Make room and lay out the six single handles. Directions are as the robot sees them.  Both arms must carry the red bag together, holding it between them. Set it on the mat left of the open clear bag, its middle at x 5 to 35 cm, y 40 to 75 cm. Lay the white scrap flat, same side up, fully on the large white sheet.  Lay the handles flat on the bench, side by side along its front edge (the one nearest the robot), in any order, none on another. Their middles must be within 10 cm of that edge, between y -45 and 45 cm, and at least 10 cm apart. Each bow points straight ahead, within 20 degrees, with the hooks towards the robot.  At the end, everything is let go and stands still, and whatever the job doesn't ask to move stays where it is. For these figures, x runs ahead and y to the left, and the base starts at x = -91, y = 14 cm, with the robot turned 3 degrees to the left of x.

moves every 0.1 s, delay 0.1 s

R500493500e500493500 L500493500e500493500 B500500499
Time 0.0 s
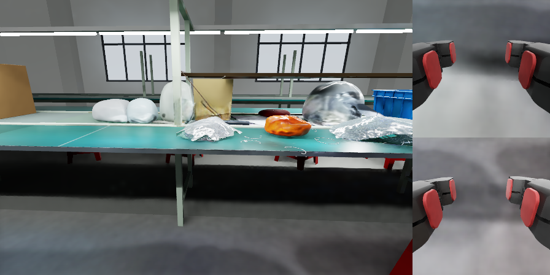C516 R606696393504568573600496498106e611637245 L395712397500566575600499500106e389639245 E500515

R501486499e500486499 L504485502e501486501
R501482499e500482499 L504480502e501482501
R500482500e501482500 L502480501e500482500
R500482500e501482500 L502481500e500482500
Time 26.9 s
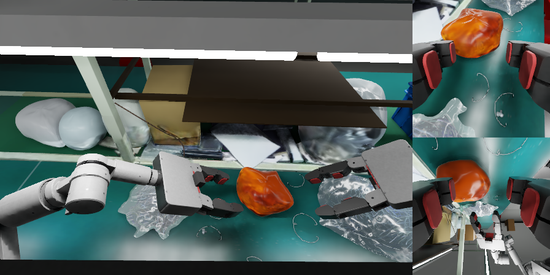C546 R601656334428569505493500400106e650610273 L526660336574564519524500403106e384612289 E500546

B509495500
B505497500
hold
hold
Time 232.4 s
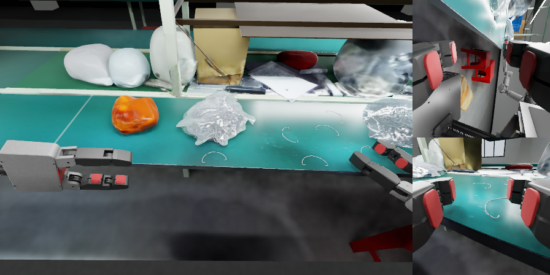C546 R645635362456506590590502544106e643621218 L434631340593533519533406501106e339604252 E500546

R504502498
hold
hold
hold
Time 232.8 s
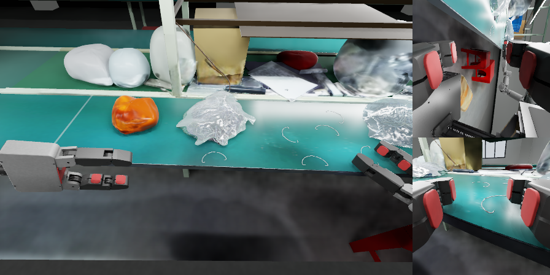C546 R646635362455505589589502545106e645620219 L434631340593533519533406501106e339604252 E500546

R501502500501500500460
R501503500501500500460
R501504501500500500496
R501506501500499500476
R501506500500499500510
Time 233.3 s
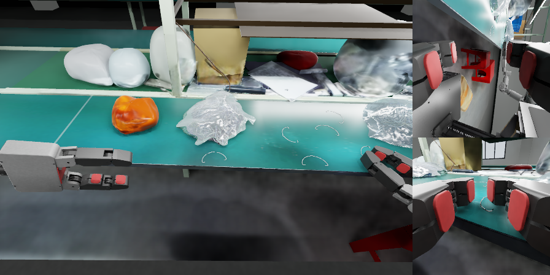C546 R647636362455504589589501545047e645621220 L434631340593533519533406501106e339604252 E500546

R500504500500500500505
R500503500
R500504500500500500517
R500504500
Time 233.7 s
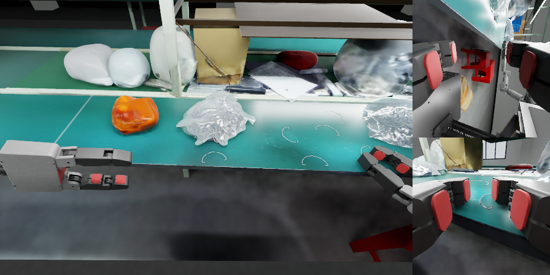C546 R647638362455504589589501545039e645621221 L434631340593533519533406501106e339604252 E500546

R500504500500500500508
R500503500500500500507
R500502500
R501502500500500500514
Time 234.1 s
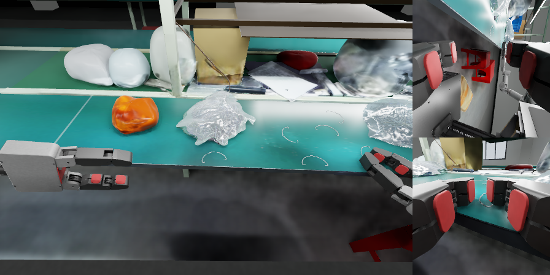C546 R647638362455504589589501545053e645621222 L434631340593533519533406501106e339604252 E500546

R500502500500500500495
R500501500500500500509
hold
hold
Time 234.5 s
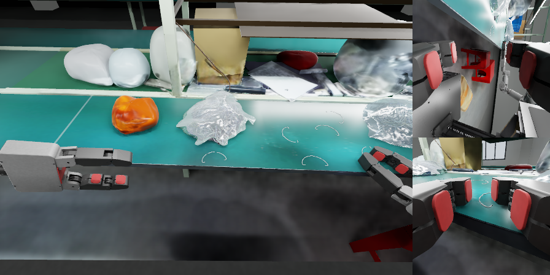C546 R647638362455504589589501545030e645621222 L434631340593533519533406501106e339604252 E500546

R499501500500500500517
hold
R500501500500500500517
hold
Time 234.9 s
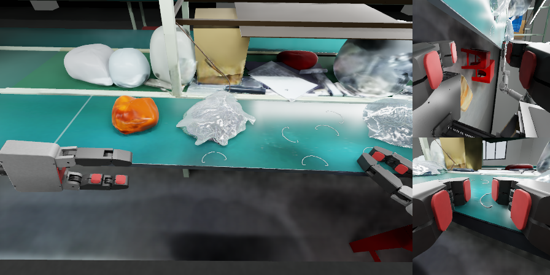C546 R647638362455504589589501545043e645621222 L434631340593533519533406501106e339604252 E500546

hold
R500500500500500500509
hold
R500500500500500499520
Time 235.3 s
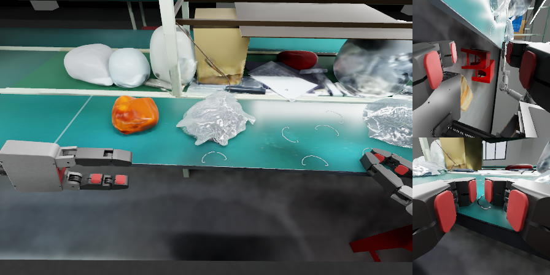C546 R647638362455504589589501545052e645621222 L434631340593533519533406501106e339604252 E500546

hold
R501501500500500500506
R500501500500500500508
hold
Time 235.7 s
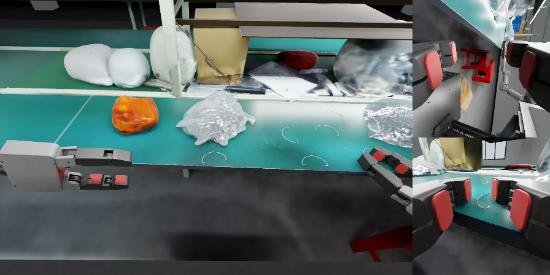C546 R647638362455504589589501545030e645621222 L434631340593533519533406501106e339604252 E500546

R500501500500500500518
hold
R499501500500500500513
hold
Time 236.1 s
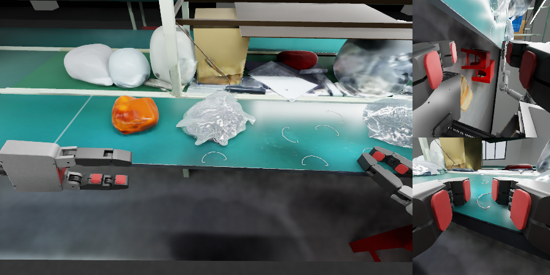C546 R647638362455503589589501545046e645621222 L434631340593533519533406501106e339604252 E500546

R500500500500500500505 B500500500
R500500500500500500522
hold
R500500500500500500514
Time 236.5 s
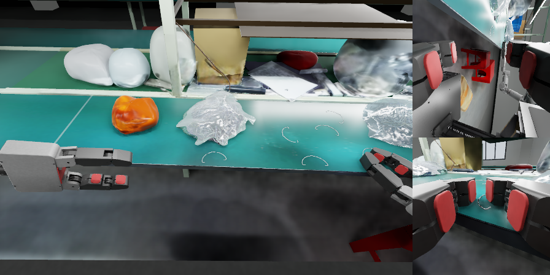C546 R647638362455504589589501545052e645621222 L434631340593533519533406501106e339604252 E500546

hold
hold
R500500500500500500518
hold
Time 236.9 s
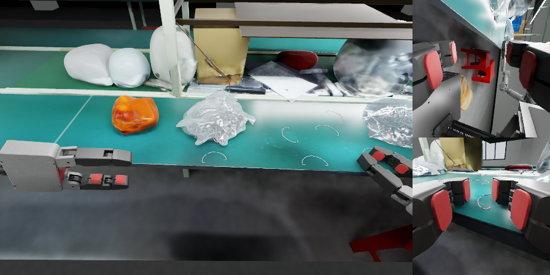C546 R647638362455504589589501545032e645621222 L434631340593533519533406501106e339604252 E500546

R501501500500500500513
hold
hold
R500500500500500500521
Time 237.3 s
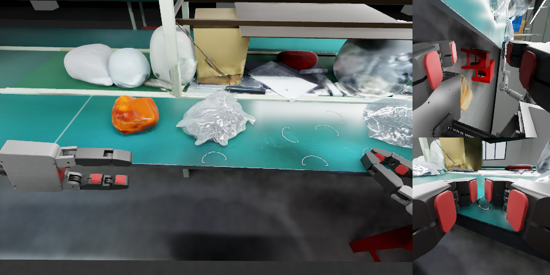C546 R647638362455504589589501545053e645621222 L434631340593533519533406501106e339604252 E500546

hold
R500501500500500500512
hold
hold
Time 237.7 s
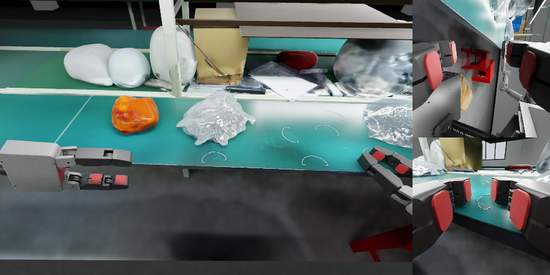C546 R647638362455504589589501545029e645621222 L434631340593533519533406501106e339604252 E500546

R500500500500500500518
hold
R500501500500500500515
hold
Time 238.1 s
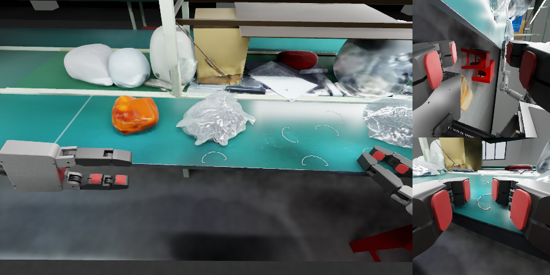C546 R647638362455503589589501545046e645621222 L434631340593533519533406501106e339604252 E500546

R500500500500500500505
R500500500500500500513
hold
R500501500500500500517
